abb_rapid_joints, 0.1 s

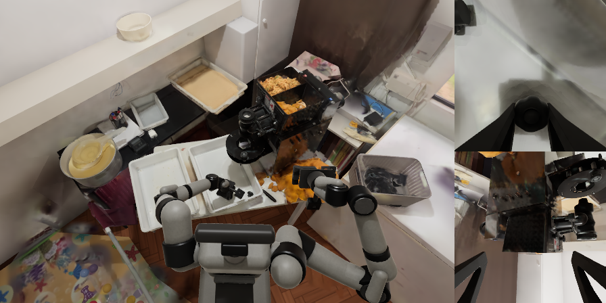R joints 49 77 126 -137 16 -68 -81, 279 -258 561, 77 -3 -63, 2 100 -2, 89. L joints -33 21 -68 -69 -26 8 -54, 389 34 34, -12 -21 -97, -88 48 0, 32. Camera -146 0 1324, 54 4 -84, 3 -100 -2
T_ROB_R: MoveAbsJ [48.7,77.1,125.9,-136.8,15.7,-68.0,-80.8], vmax, fine, tool0;
T_ROB_R: g_MoveTo 89.3;
T_ROB_L: MoveAbsJ [-32.6,21.3,-68.0,-69.4,-26.4,7.7,-54.1], vmax, fine, tool0;
T_ROB_L: g_MoveTo 32.0;

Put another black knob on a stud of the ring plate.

T_ROB_L: MoveAbsJ [-30.9,22.5,-66.8,-73.1,-22.3,17.0,-51.1], vmax, fine, tool0;
T_ROB_L: g_MoveTo 24.9;
